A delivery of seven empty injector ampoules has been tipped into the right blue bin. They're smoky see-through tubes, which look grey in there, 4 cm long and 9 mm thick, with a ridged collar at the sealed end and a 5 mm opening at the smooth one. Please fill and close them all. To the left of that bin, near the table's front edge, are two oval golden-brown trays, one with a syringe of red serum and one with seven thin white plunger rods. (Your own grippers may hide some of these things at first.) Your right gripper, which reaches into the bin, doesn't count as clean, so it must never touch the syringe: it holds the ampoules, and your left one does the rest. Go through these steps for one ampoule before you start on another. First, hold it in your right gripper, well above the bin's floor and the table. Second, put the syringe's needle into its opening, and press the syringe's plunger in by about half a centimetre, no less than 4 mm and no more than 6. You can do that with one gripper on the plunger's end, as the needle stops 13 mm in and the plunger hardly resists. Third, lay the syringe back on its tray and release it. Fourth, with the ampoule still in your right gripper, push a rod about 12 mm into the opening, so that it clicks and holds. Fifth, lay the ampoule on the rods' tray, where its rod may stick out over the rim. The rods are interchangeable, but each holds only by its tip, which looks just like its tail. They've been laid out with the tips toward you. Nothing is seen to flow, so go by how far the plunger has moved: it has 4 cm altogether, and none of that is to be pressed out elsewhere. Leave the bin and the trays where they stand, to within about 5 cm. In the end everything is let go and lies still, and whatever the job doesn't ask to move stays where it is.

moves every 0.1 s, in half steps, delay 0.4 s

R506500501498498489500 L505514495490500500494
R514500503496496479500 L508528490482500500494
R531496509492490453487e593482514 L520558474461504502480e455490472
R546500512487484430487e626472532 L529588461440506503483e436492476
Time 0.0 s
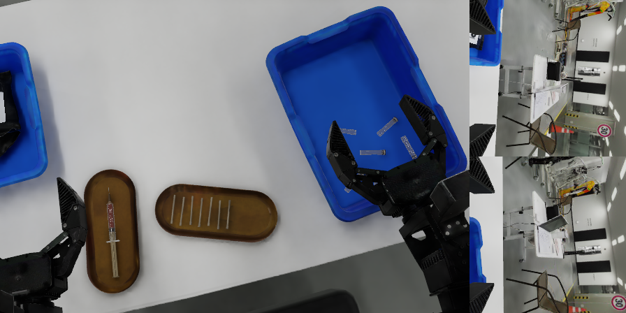C579 R542696312461517591592511537103e583650178 L430691284481517597597492521104e468651146

R550488515486466415476 L541604454425514504468
R554488516483460410482 L545610455420514501476
R558496523482452412476 L540610458418516500465e441532602
R554508526480446416483 L541610464416518498475e438532644
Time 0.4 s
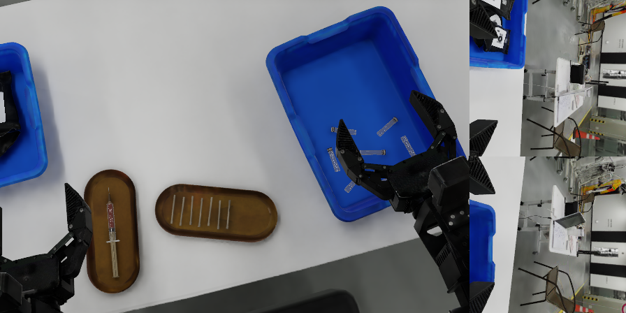C579 R549698313465536586589485542095e595647182 L433705278481545588598498522089e464652146

R555544528477440419477 L530598474427520498469
R549566529476434423484 L523582489437518497479
R548590525471430428477 L517556496458512495482
R531594525467426435483 L513530507474506496490
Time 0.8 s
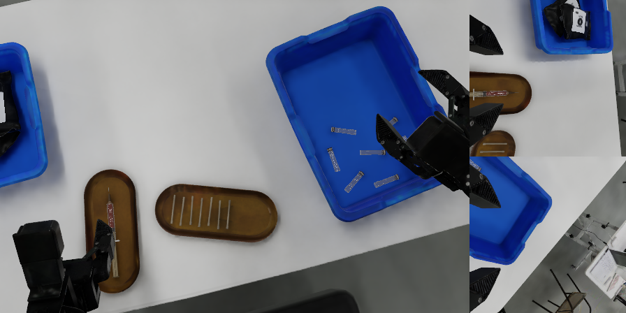C579 R561702314473570566549451572069e616638202 L444732264491588546599506509052e454654159

R521596527465424445477 L505514505488502497494
R509594526463426453484 L505502507e484494517
R499586524470442469483 L501498504e481496502
R491578523476456480490 L490500500
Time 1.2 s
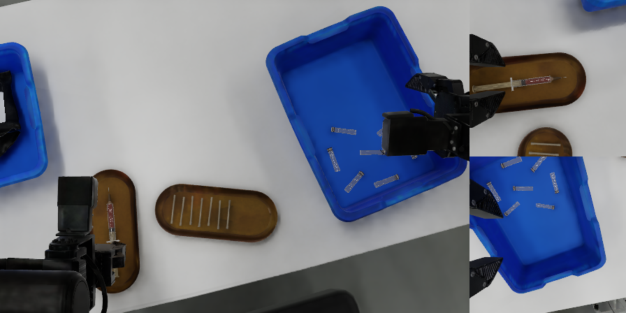C579 R568721314487593535481463591044e621629230 L447745260496599515600505499029e449656181

R496554518486474489493 L496500501
R493532515495490495500
R494514509
R496506501 Le489498502
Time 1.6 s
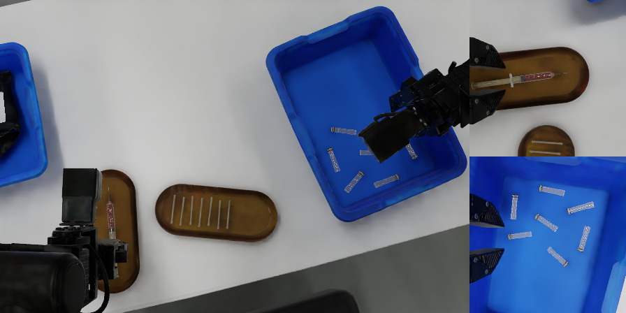C579 R570739315500599511440491579026e609630246 L448746260497599513600503498027e447655185

Le489498502
L492500500
hold
hold
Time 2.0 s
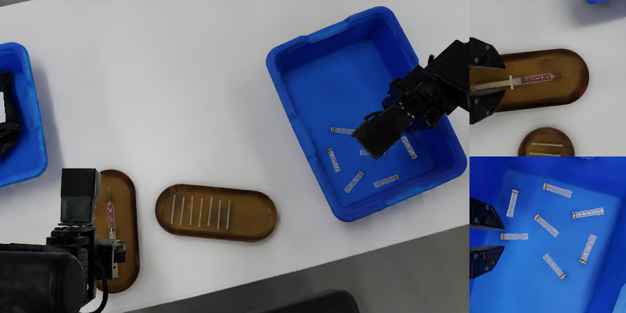C579 R569745317503600507434497575021e599632252 L449746261497599514600503498027e446655185

hold
hold
hold
hold
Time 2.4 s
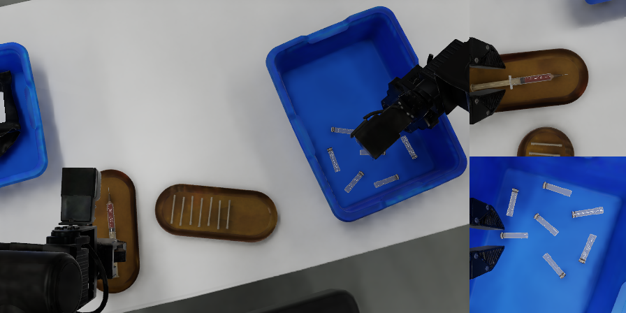C579 R569745317503600507434497575021e599632252 L448746261497599514600503498027e446655185

hold
R500504498 L503506497498494500500
R501508496 L505510495494488499500
R501510496 L511512494493486496500
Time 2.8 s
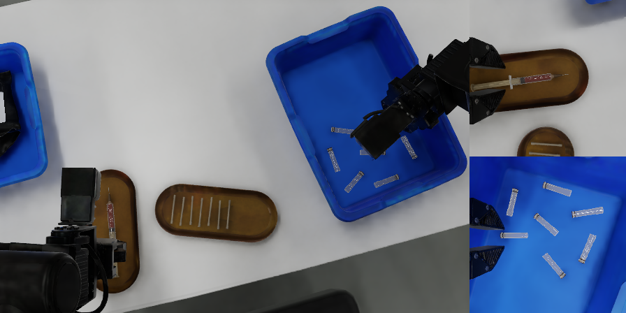C579 R569745317503600507433497575021e599632252 L448746261497599514600503498027e446655185

R501512496 L511512496495486495500
R501512496 L509512496495488495500e499498516
R498510498 L507510497495490497500e490496516
R498510498 L496512499492494498500
